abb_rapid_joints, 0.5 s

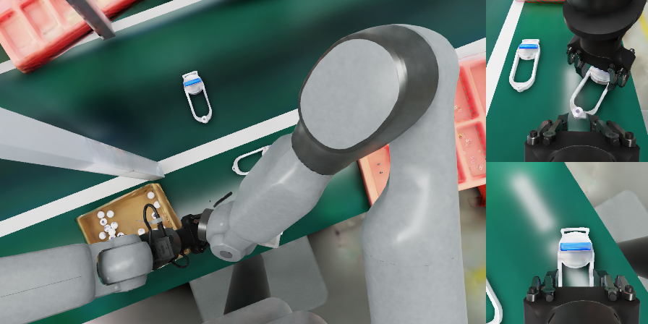R joints 45 79 -116 124 -39 29 -38, 201 -106 18, -9 -15 -98, -87 50 0, 55. L joints -40 -61 120 -124 -70 6 -10, 240 -18 55, 1 -61 -79, -100 -1 0, 29. Camera 280 -111 871, 10 -2 -99, -35 -94 -2
T_ROB_R: MoveAbsJ [44.9,79.1,-115.7,124.4,-38.8,29.0,-38.0], vmax, fine, tool0;
T_ROB_R: g_MoveTo 54.8;
T_ROB_L: MoveAbsJ [-39.6,-60.6,119.7,-124.0,-69.8,5.6,-10.1], vmax, fine, tool0;
T_ROB_L: g_MoveTo 28.8;

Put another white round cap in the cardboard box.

T_ROB_R: MoveAbsJ [43.9,78.7,-115.4,124.2,-39.3,29.2,-38.3], vmax, fine, tool0;
T_ROB_R: g_MoveTo 13.4;
T_ROB_L: MoveAbsJ [-36.4,-62.8,118.6,-121.9,-69.8,5.2,-11.3], vmax, fine, tool0;
T_ROB_L: g_MoveTo 29.3;
